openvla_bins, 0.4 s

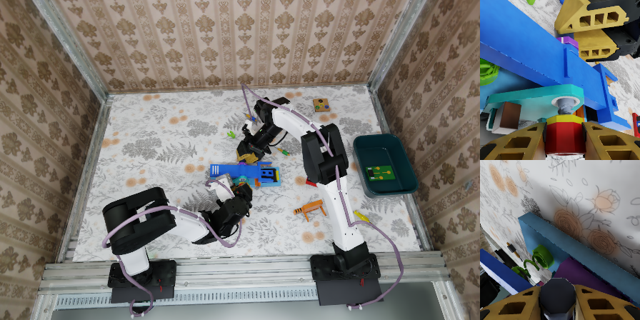R 9 -3 1006, -63 66 42, 73 31 61, 21. L 7 90 955, 30 -55 78, 77 -34 -54, 24. Camera 939, -2 -49 -87

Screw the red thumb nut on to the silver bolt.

128 126 128 131 129 127 51 126 130 128 125 97 147 29
